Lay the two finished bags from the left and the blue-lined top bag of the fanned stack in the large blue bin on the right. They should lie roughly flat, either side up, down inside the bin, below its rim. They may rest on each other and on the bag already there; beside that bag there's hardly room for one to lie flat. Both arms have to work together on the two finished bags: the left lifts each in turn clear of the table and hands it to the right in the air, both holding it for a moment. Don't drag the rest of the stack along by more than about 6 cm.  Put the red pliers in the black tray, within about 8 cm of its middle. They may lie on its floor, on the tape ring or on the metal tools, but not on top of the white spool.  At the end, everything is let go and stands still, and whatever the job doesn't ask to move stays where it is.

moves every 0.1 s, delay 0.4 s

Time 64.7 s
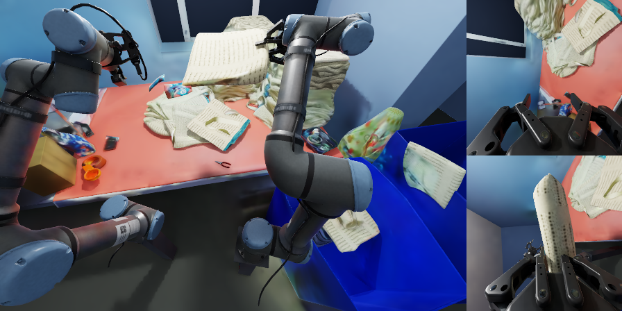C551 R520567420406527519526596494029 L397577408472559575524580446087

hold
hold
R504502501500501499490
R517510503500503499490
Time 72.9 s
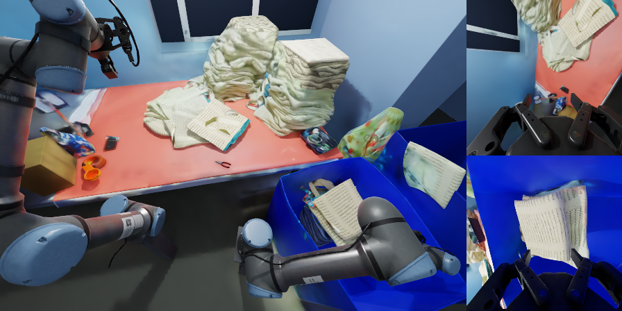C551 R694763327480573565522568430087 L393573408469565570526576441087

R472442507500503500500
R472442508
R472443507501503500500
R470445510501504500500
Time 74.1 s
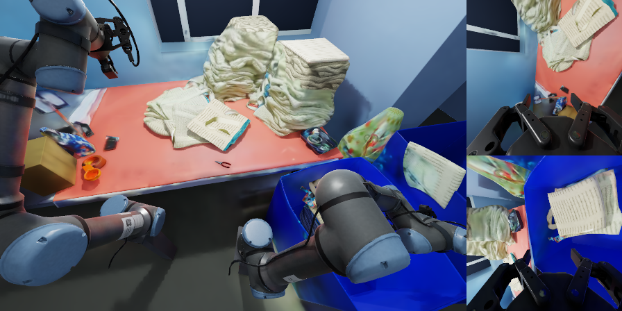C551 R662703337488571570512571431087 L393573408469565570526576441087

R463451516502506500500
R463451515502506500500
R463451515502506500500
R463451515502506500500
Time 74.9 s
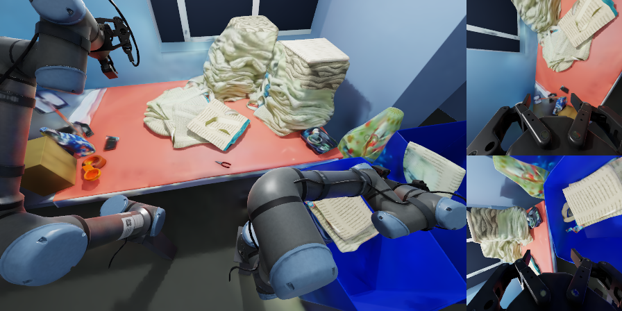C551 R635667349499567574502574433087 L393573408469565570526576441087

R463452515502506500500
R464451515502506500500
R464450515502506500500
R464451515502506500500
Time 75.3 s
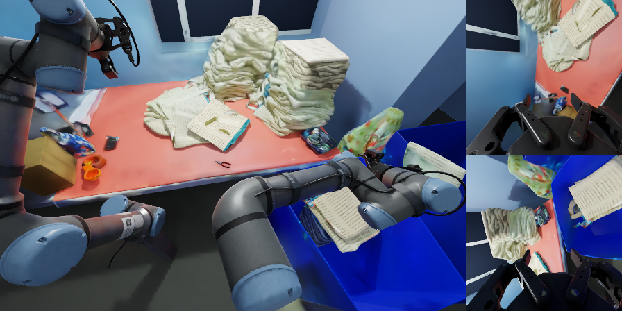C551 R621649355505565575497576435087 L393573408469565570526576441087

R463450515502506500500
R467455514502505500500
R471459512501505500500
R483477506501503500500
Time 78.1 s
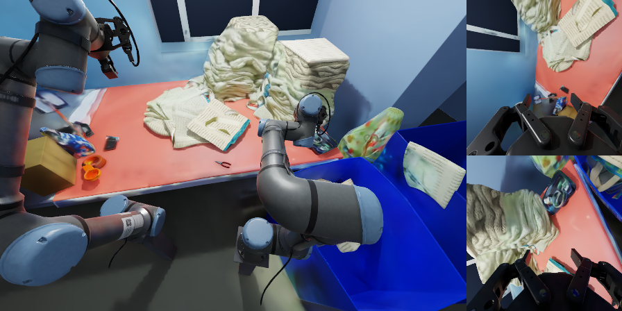C551 R580664444520573566479569430087 L393573408469565570526576441087

R376565522510501498500
R380560508511501499500
R388554495512500499500
R398547484512499500500
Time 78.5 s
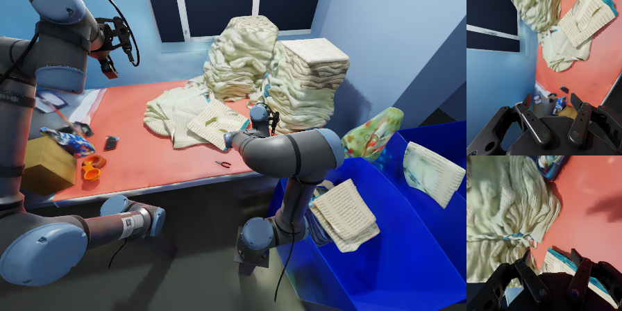C551 R540691469526568569479573435087 L393573408469565570526576441087

R409540476512499501500
R422534473511498502500
R436528472510498502500
R450522475508498502500
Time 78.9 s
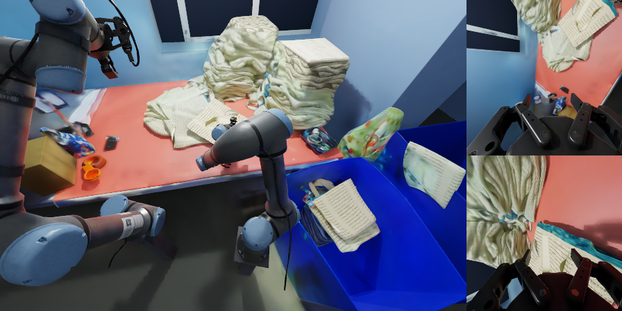C551 R497712471527557578480582447087 L393573408469565570526576441087

R464515480507499502500
R479509488504499501500
R491504494
R498502498
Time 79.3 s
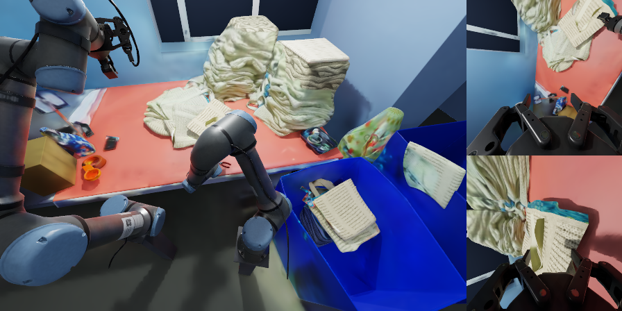C551 R470724461524546585479588458087 L393573408469565570526576441087

hold
hold
hold
hold
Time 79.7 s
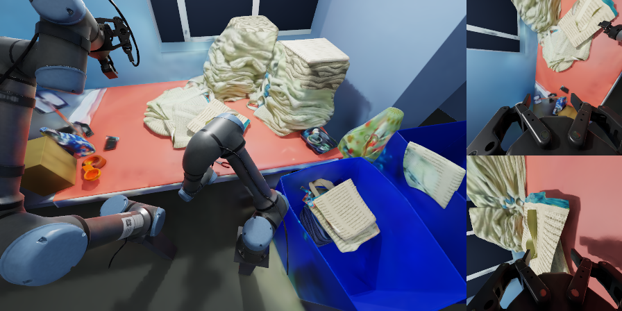C551 R463727457523542588478590462087 L393573408469565570526576441087

R500504504
R502508508500501500500
R504511512
R505511512
R505510513
R505509511500501500500
R505505513
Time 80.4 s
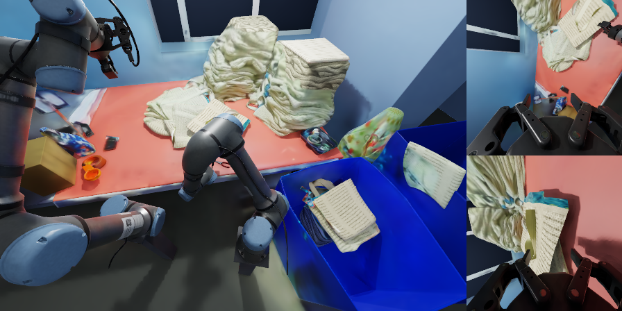C551 R463729458523542588478590463087 L393573408469565570526576441087

R504502514
R505500517
R505500516
R505500517
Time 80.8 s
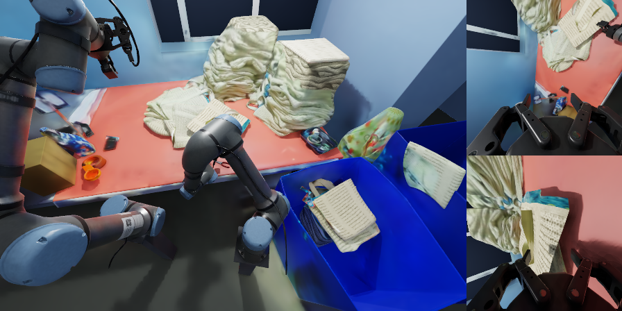C551 R465732462524542587477590463087 L393573408469565570526576441087

R504500516
R505500517
R504499513
R504489514504500499500
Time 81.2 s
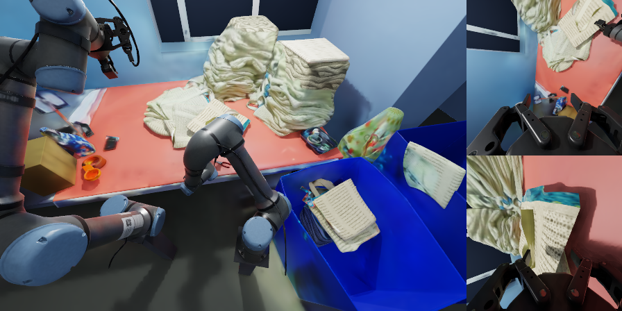C551 R466732468524542587477590463087 L393573408469565570526576441087

R504479515508500498500
R504482512506500498460
R502492505502500499460
R501499500500500500460
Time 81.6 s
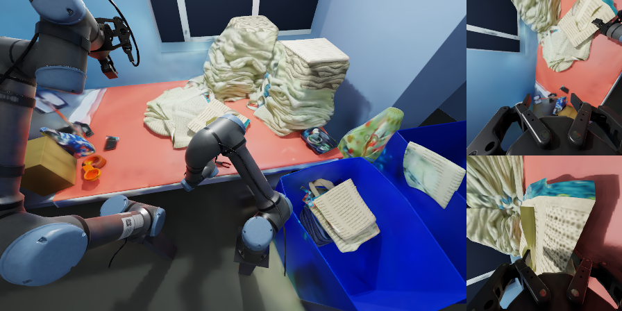C551 R468732473524542588477590463087 L393573408469565570526576441087

R501498500501500500460
R501498501500501500460
R500501501500500500460
R499501500500500500460
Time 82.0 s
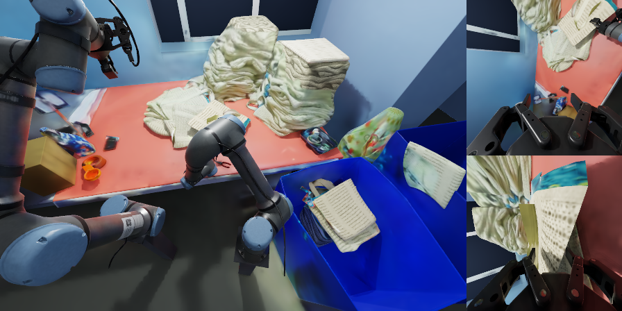C551 R468728477525536590479593468060 L393573408469565570526576441087

R499500500500500500460
R500500500500500500460
hold
hold
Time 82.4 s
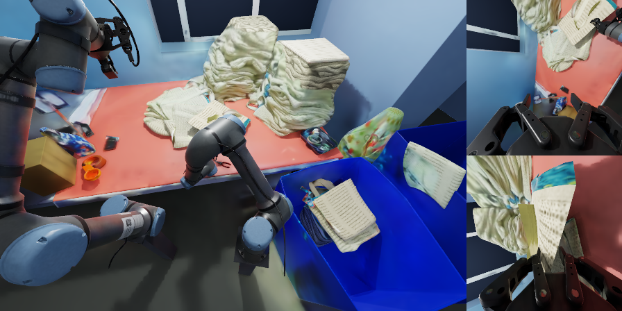C551 R469727477525536590479593469042 L393573408469565570526576441087

hold
hold
R500483499504500497490
R501466498509499495490
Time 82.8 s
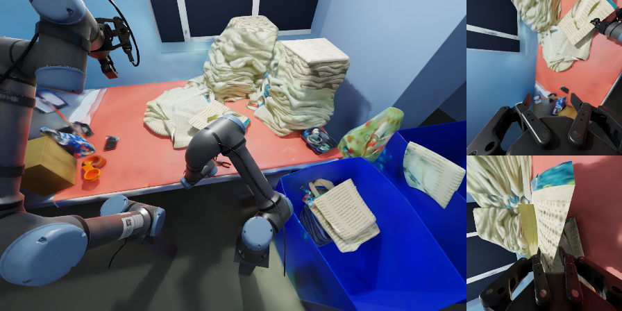C551 R469727477525536590479593469041 L393573408469565570526576441087

R500448496511499493490
R500443494511499493462
R500442492508499493466
R501444491506499494467
R501464494503499497467
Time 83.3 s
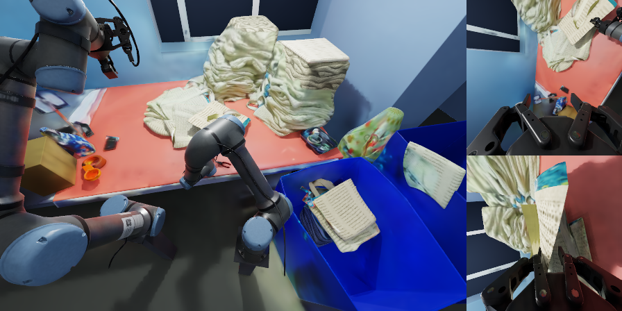C551 R469720476526529592483595475036 L393573408469565570526576441087

R500484497501500499468
hold
hold
R500497499
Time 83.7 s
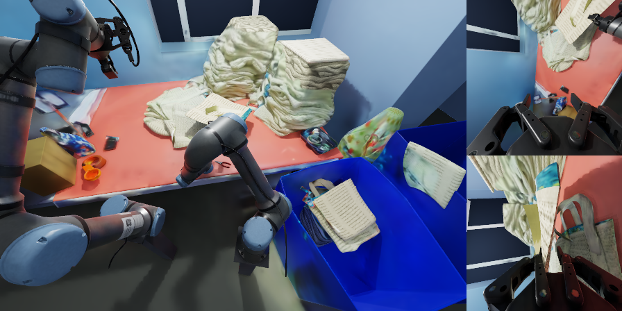C551 R469701474526518595492598483033 L393573408469565570526576441087

R500497499
R500498499
hold
hold
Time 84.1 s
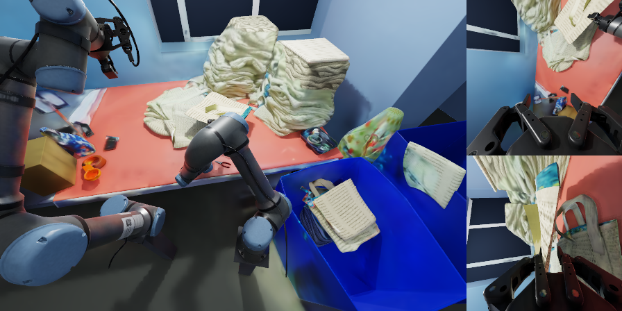C551 R469699473527518595493598483032 L393573408469565570526576441087

hold
R503493496500498500490
R505486493500496499490
R510470484501492499490
R515461478501490498490
R519451472501487498490
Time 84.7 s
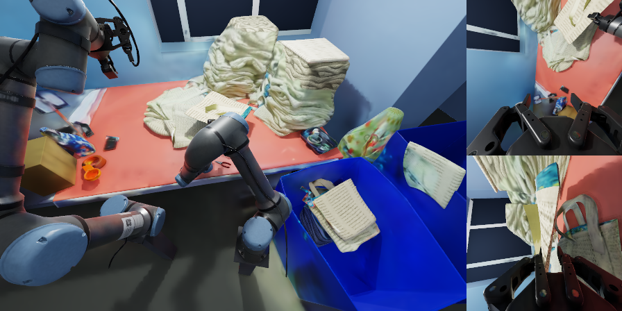C551 R469699473526518595492598484032 L393573408469565570526576441087

R520449471501486498490
R523449470501484498490
R525452470500483498490
R531457469499481498490
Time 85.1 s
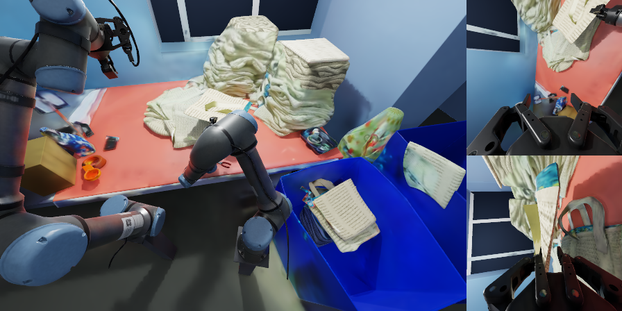C551 R473688467517517597495599484032 L393573408469565570526576441087

R534459469499480499490
R538461468499479499490
R537461468498478499490
R538462468498478499490
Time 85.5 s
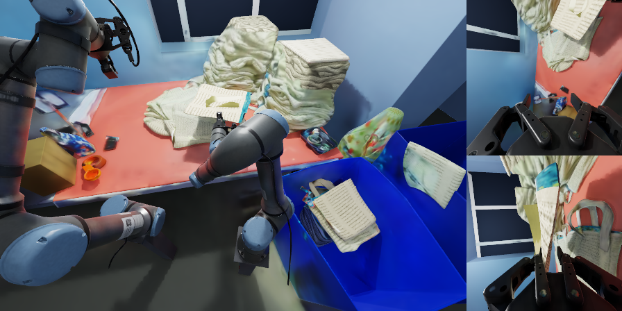C551 R482670456497516599501599484032 L393573408469565570526576441087

R538462468498478499490
R538462468499479498490
R538460468499479498490
R537461468499478499490
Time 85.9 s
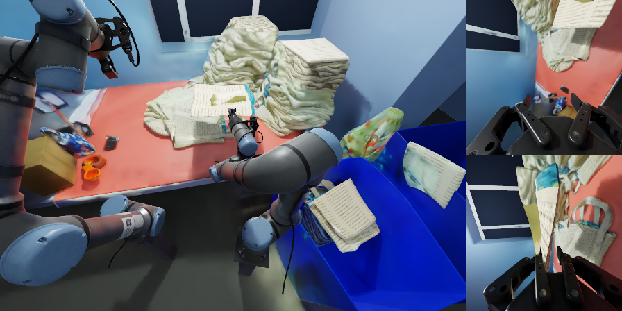C551 R495655444470518594506598483032 L393573408469565570526576441087

R538460468498478499490
R538461467499478499490
R539460467499478499490
R538461467499478499490
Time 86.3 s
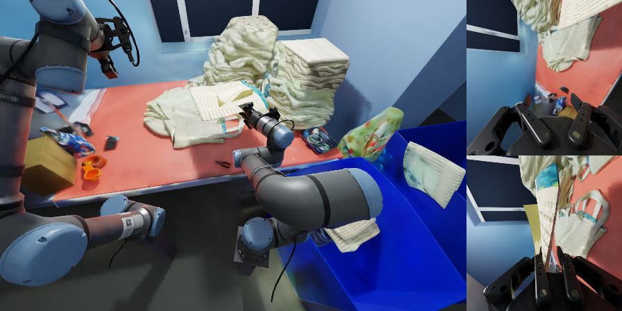C551 R509641432446521582513598484032 L393573408469565570526576441087

R534467473498481498490
R524474479500487499490
R519481485500490499490
R517481485500491500490
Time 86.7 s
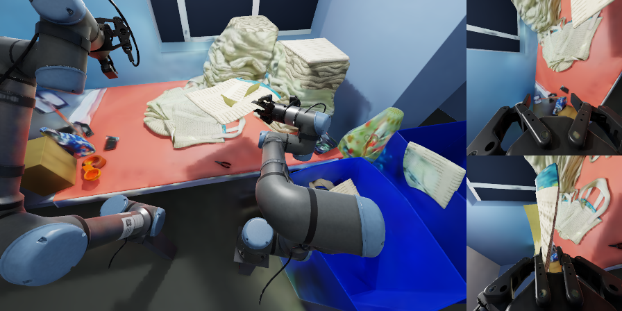C551 R523627420425523562518597486032 L393573408469565570526576441087

R518482488500490499490
R516482487500491500490
R511488491500494500490
R511488490500495501490
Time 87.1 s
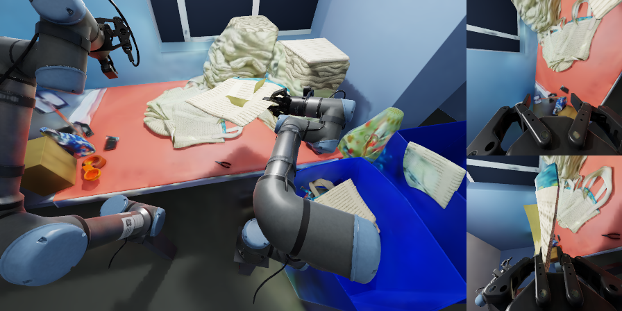C551 R532618413416525548522597488032 L393573408469565570526576441087

R511489491500494500490
R510490494501495500490
R504497498
hold
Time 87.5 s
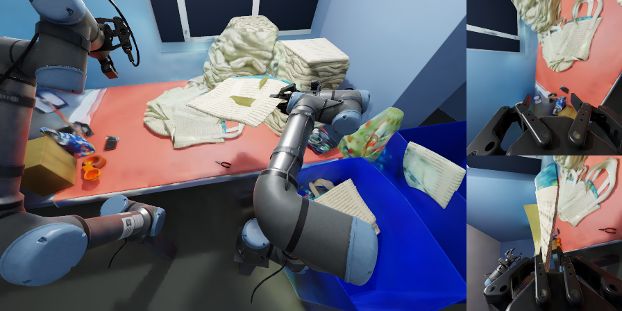C551 R537613408412526539524597490032 L393573408469565570526576441087

hold
hold
hold
R506502501499501500490
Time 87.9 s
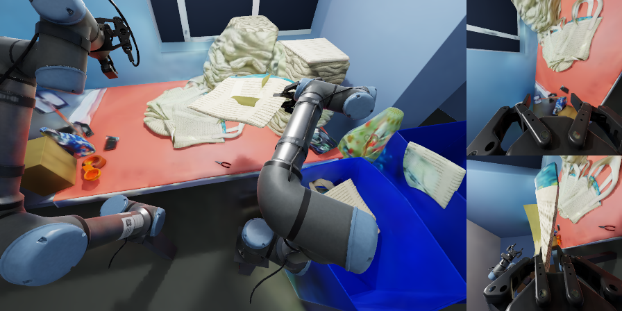C551 R539610406410526535524597491032 L393573408469565570526576441087

R519509500499504499490
R539518498499507498490
R560528493500511497490
R577536486499514497490
R589542475498517497490
R597548463498519497490
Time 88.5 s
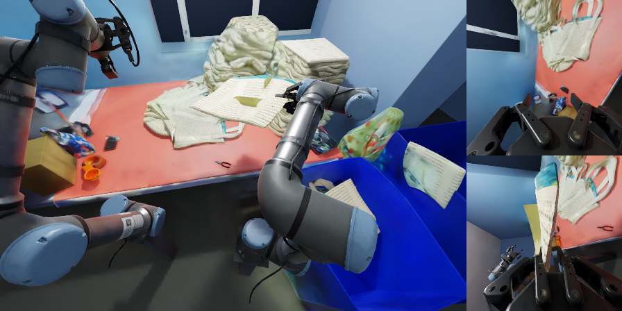C551 R543612406411526537524596490032 L393573408469565570526576441087

R601553449497520497490
R600555435498520497490
R594556422497520497490
R583555412498520498490
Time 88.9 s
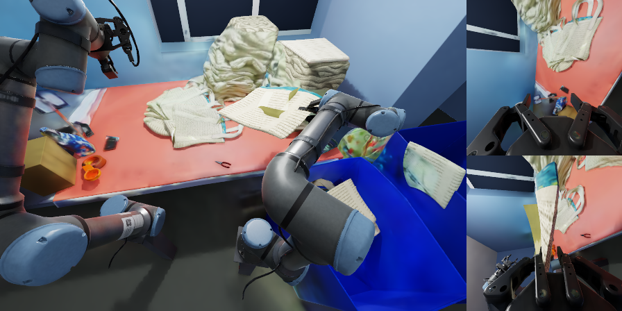C551 R572625400420530552526595484032 L393573408469565570526576441087

R571553406497520499490
R557549405498518499490
R543544408498516500490
R531539416499514500490
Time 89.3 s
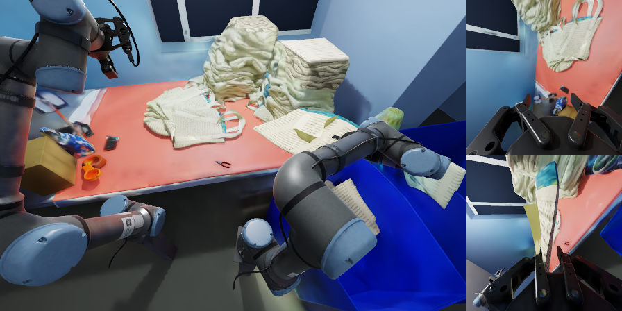C551 R608645376438535570524594475032 L393573408469565570526576441087

R520532429500512500490
R512524446500508500490
R505515467500505500490
R502507486
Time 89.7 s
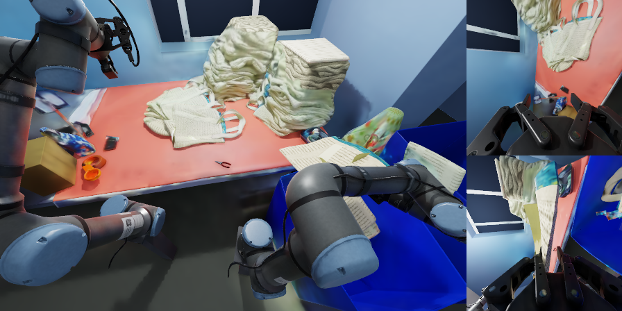C551 R628662342455537581518593467032 L393573408469565570526576441087

R500502497
hold
hold
hold
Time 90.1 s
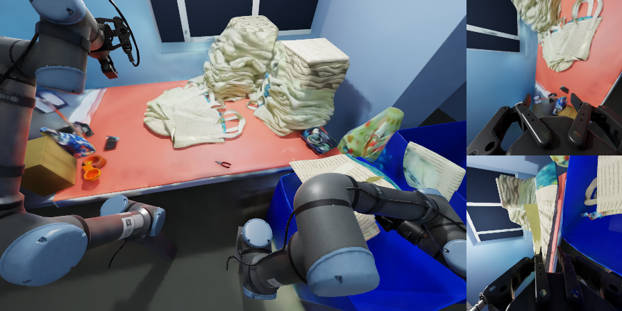C551 R633670324464537585514593466032 L393573408469565570526576441087

R505502500
R517509502
R535519505501500500490
R551532509
R564546511502499501490
R572560514
R575573517503499501490
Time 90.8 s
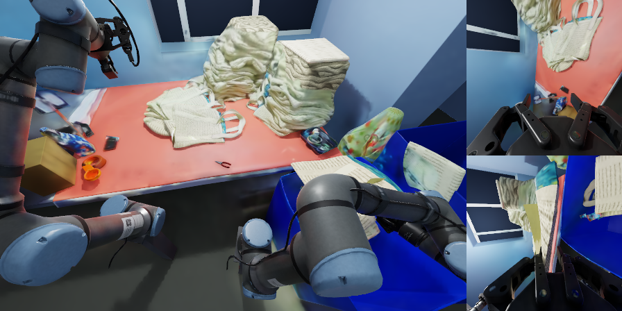C551 R636672324464537586514593466032 L393573408469565570526576441087

R573585520
R569595522503499501490
R561602523
R550604522503499502490
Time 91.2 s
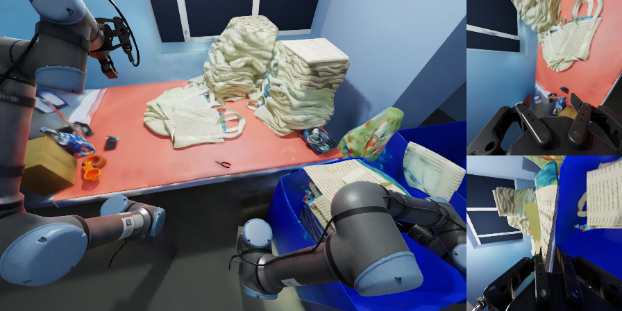C551 R660690328463535586514594468032 L393573408469565570526576441087

R539601521
R529593519
R519581516501500501490
R511562512
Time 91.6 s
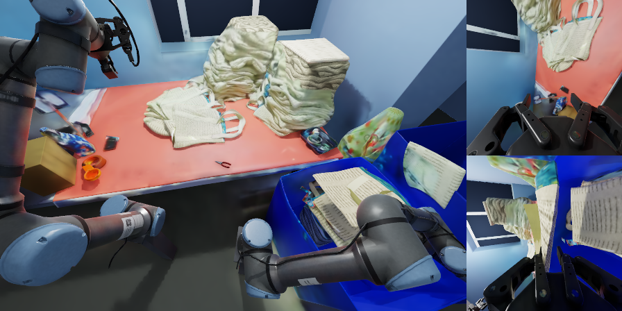C551 R684724336462532587513595471032 L393573408469565570526576441087

R506540508
R502518504
R500506501
hold
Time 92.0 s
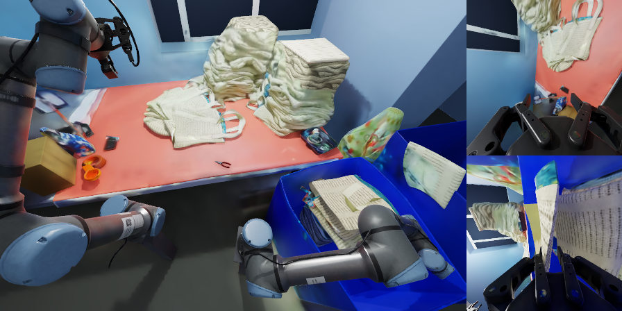C551 R694757342462530587512595472032 L393573408469565570526576441087

hold
hold
R499508500499499499540
R500513500497499498540
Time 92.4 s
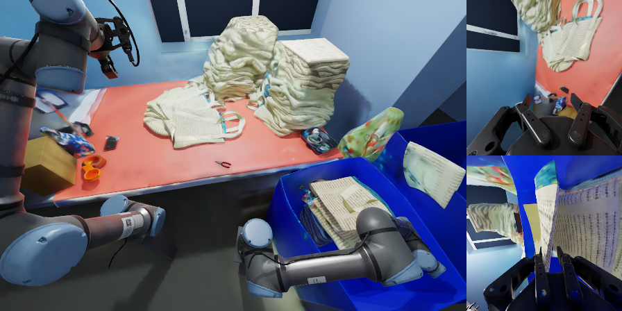C551 R695763344462529588511596473032 L393573408469565570526576441087

R500517500495499498540
R500517500495500498536
R499517500495500498524
R499518500496500498511
R499517501495500498500
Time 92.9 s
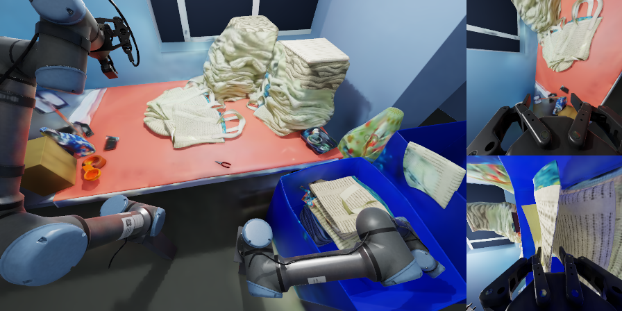C551 R695766344461532587513595471048 L393573408469565570526576441087

R499517501496500498500
R499512501497500499500
R503506495497500499508
R504504489495500499508
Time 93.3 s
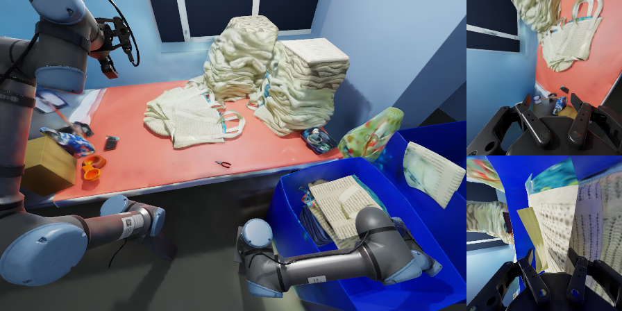C551 R695772344463538584516592465079 L393573408469565570526576441087

R507503485494500498508
R508501484495500497500
R509499485495500497500
R509499484495500497500
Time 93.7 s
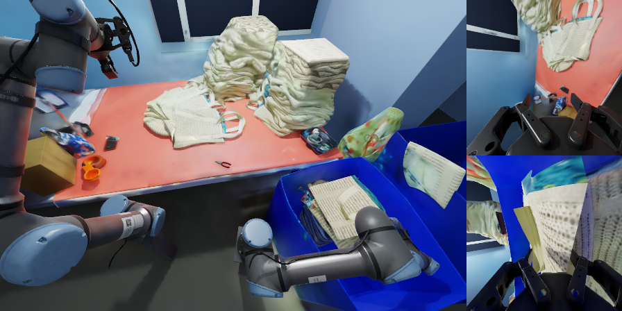C551 R695777343463543582517590461083 L393573408469565570526576441087

R508499484495500497500
R508499486496500497500
R510483480490500495500
R513467474484500493500
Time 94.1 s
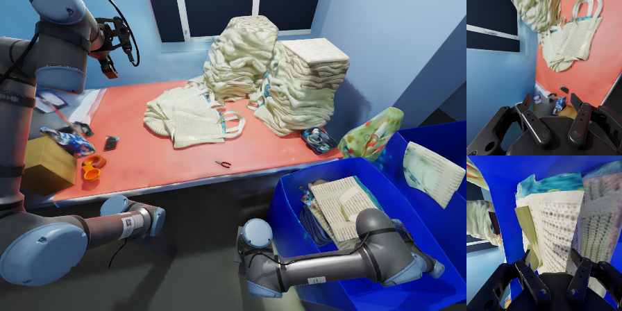C551 R697778338464550579520587455087 L393573408469565570526576441087

R512447474483500492500
R509441481486500493500
R499445491491501496492
R491454496494502497492
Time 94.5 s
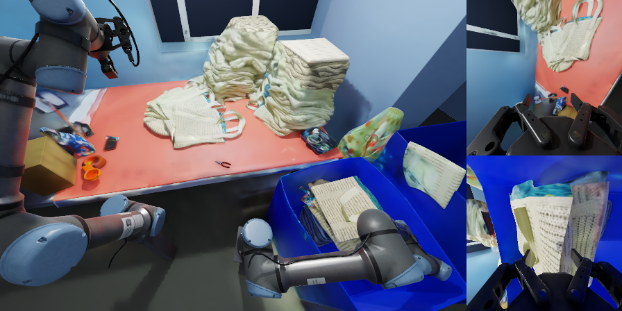C551 R700776331466559574524581447087 L393573408469565570526576441087

R483455498497502499484
R481449497497502498491
R479445497496502498483
R478445498496503498491
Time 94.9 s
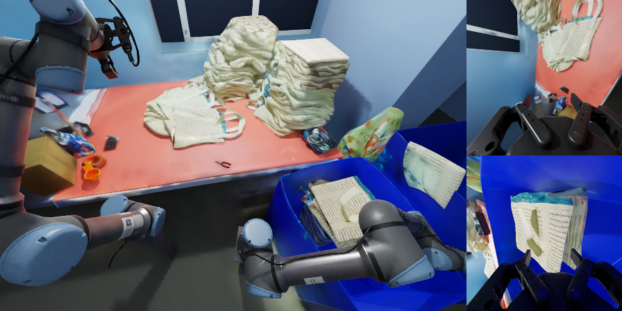C551 R702757325472572563529569434083 L393573408469565570526576441087

R479445498496503498483
R479446498496502498491
R478446497495502498484
R478446497495502498492
